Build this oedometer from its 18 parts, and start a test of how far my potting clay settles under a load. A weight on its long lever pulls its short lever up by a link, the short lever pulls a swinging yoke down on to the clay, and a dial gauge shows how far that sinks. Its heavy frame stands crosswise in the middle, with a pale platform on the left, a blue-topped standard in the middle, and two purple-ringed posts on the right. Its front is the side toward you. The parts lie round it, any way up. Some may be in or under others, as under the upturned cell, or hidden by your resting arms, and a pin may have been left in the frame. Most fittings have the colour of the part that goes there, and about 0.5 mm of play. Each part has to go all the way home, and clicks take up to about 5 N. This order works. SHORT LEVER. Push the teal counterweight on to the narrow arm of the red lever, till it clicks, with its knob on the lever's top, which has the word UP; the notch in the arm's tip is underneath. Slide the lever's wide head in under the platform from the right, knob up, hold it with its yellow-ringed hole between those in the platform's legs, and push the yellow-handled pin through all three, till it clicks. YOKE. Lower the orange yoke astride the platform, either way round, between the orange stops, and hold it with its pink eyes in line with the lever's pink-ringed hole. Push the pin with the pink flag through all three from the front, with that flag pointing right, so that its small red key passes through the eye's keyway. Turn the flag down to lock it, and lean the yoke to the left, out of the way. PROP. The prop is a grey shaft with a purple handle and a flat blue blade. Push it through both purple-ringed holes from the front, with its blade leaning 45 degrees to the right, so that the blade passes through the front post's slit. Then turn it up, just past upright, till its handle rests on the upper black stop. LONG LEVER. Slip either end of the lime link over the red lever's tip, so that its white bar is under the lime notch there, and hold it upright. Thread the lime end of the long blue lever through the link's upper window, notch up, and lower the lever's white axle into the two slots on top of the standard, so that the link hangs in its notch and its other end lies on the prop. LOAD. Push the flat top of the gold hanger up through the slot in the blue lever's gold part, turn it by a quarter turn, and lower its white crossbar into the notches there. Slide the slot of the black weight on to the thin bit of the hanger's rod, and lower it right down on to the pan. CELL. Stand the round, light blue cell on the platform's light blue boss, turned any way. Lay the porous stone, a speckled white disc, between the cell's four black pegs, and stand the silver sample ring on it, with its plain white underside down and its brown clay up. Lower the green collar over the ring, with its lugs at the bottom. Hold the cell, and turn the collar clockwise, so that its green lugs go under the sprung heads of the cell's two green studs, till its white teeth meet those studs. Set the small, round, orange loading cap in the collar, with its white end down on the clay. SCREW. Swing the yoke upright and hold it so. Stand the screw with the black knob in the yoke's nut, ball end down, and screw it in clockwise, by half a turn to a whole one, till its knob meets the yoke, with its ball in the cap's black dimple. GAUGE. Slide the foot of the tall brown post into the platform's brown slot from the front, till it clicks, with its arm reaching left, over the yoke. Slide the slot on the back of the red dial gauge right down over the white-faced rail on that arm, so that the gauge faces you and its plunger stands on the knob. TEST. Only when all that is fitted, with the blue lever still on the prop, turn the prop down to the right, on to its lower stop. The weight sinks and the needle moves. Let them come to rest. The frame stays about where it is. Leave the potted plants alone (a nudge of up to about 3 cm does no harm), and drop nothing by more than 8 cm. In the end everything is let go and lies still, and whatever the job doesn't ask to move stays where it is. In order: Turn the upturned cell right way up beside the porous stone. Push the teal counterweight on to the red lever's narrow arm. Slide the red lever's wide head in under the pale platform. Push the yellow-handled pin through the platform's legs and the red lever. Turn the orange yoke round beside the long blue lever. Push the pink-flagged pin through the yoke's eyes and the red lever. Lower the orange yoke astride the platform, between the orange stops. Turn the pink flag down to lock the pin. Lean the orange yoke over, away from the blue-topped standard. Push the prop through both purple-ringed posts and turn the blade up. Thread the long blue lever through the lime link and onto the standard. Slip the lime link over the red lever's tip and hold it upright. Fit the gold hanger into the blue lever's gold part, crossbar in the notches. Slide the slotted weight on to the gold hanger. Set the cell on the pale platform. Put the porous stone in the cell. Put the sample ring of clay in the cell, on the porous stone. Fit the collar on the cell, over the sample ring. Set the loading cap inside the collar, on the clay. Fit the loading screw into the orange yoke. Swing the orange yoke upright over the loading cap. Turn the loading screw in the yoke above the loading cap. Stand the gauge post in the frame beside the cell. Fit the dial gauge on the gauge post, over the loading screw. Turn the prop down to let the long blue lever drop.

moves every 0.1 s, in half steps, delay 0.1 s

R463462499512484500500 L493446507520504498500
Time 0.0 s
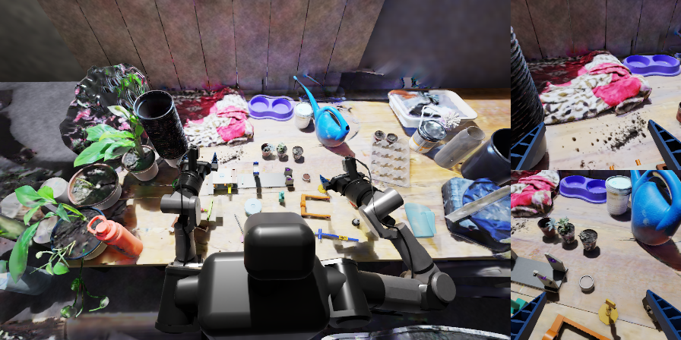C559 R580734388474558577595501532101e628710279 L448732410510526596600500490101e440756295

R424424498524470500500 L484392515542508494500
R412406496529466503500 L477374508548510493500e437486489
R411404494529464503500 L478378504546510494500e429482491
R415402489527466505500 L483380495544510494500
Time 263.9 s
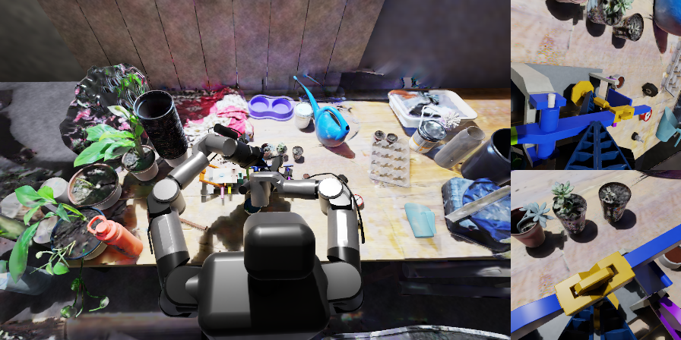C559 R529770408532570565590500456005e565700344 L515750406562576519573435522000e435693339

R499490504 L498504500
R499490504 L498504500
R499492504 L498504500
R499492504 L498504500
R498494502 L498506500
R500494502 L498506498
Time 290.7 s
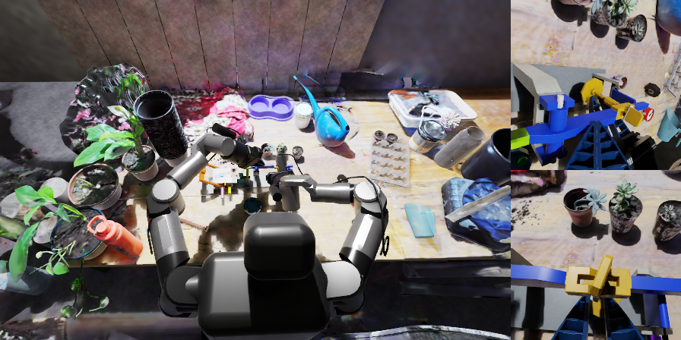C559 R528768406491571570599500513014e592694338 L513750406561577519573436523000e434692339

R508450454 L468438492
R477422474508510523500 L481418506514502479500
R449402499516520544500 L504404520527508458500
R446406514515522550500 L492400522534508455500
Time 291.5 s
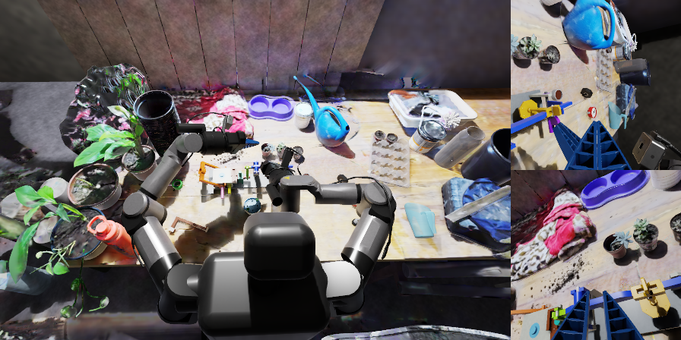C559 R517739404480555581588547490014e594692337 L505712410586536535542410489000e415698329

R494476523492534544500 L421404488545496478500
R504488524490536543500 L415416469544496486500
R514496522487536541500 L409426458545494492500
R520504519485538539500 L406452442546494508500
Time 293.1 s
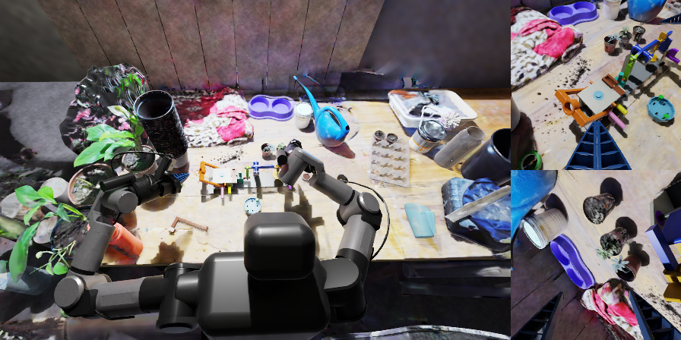C559 R538739420504570571446561443067e589709337 L436729379555555563579493438000e385701273

R552522505488544533500 L459614475490496520500
R553524502488546533500 L481572483494498509500e504524487
R557526500488546533500 L497522492e503516495
R560532493485546531500 L502498502
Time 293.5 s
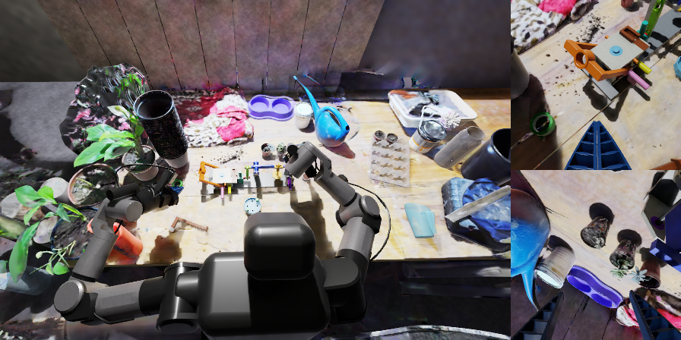C559 R549743421509577563416540463067e589712336 L428746375545565561580500440000e385703269

R564534492485546531500
R567536488485546529500e521502490
R572538485485548529500e524498489
R586536482484550525500
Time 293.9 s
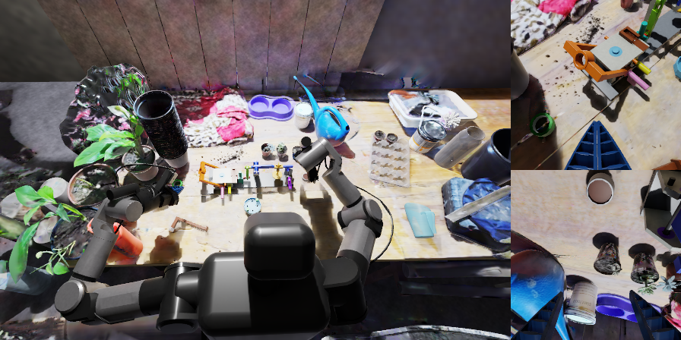C559 R562750420510585552402516492067e592714334 L429746375546565561580500440000e385703269

R591540477484552523500
R597542472486552521500
R600544469485552519500
R607548462484554515500
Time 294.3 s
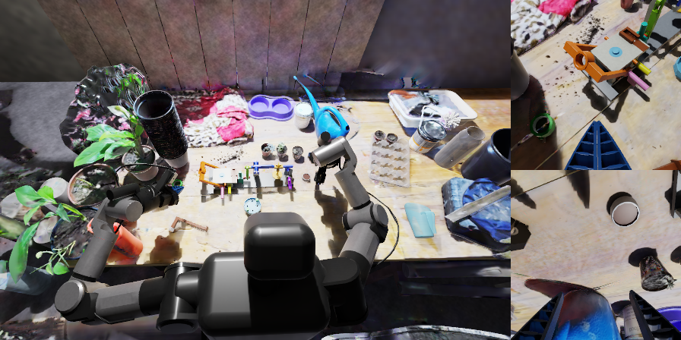C559 R580758415512591539404500529067e596715331 L429746375546565561580500440000e385703269

R608552456484554511500e527500481
R605558450483554507500
R602560449485552505500
R559538467490528502500
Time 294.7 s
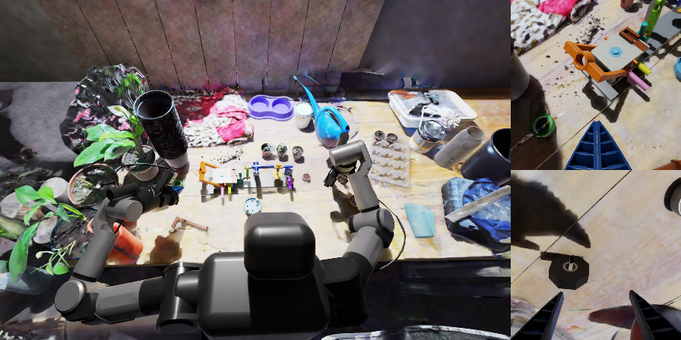C559 R601769406517596523423498564067e600715328 L429746375546565561580500440000e385703269

R522512488496508501500
hold
hold
hold
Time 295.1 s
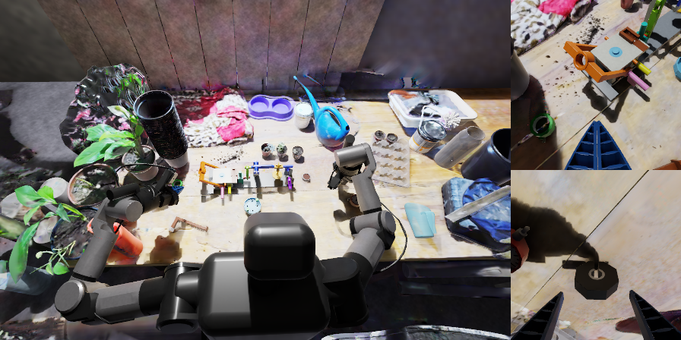C559 R606772403518597518429500570067e601716327 L429746375546565561580500440000e385703269

hold
R503520504502510500500
R507544507502520500500
R505552503498512500500
R504544501
R502530502e480520502
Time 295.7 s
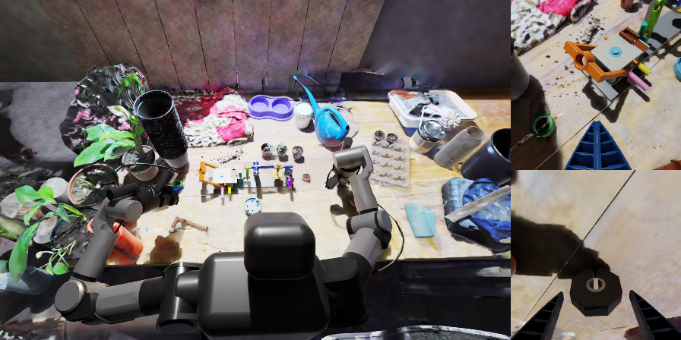C559 R608779405520596518435499576067e599718327 L429746375546565561580500440000e385703269

R502524500e480522502
R496516499498502502460
R498508498498500500460
R498502500500500500460
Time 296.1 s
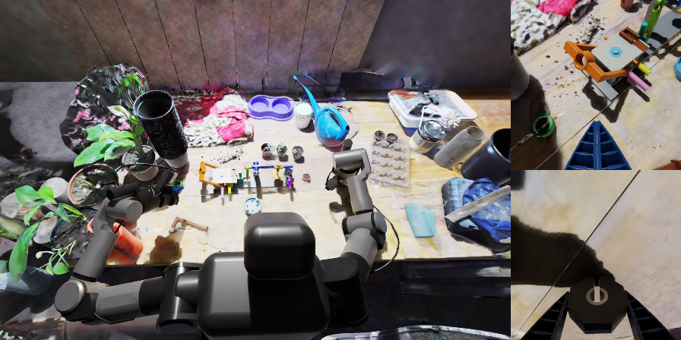C559 R609782405520597517436500577053e596721328 L429746375546565561580500440000e385703269

R498502500500500500460
R498502500500500500460
R498502498500500500460
R498496498
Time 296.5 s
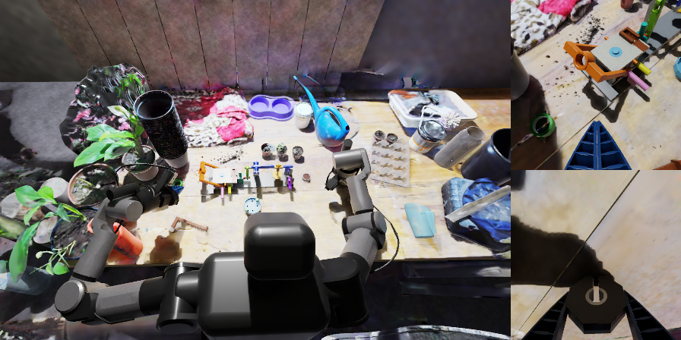C559 R608782405520597517436500577052e596721328 L429746375546565561580500440000e385703269

R498490500
R500476500
R500460502
R503446506
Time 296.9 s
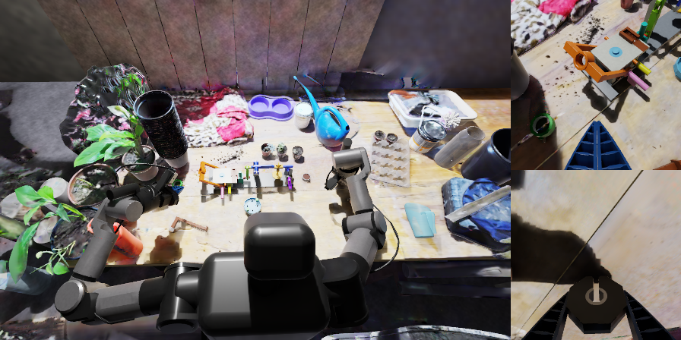C559 R608780404520597516435501576052e596720328 L429746375546565561580500440000e385703269

R503440506e496488509
R503460506e495496505
R497486505
R498496500
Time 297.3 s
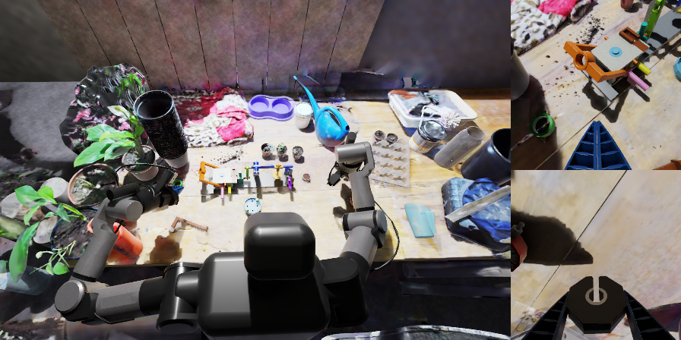C559 R609772405520597517436500577052e596718329 L429746375546565561580500440000e385703269

hold
hold
hold
R518464523511486482490
R537428546521472461490
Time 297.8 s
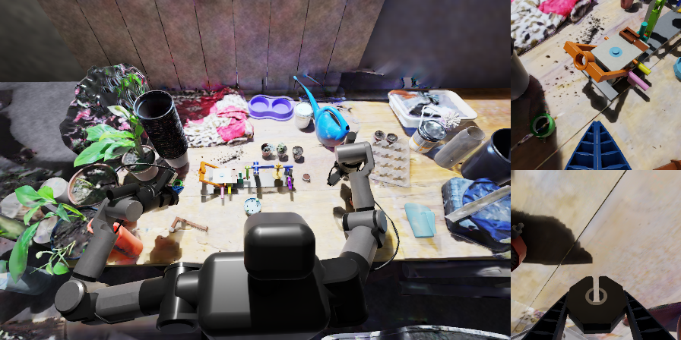C559 R609770406522596518434501575052e597718329 L429746375546565561580500440000e385703269

R538414554524468453490
R529420549522466453490
R515426548518464454490
R506430544514464453490e511500492
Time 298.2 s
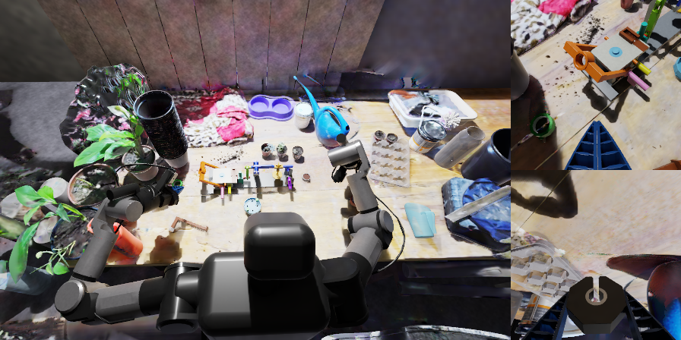C559 R615754417543580541420513558052e600717327 L429746375546565561580500440000e385703269

R487438541512462453490e507502495
R477444539510462455490
R465452533503462453490
R459456530503464451490
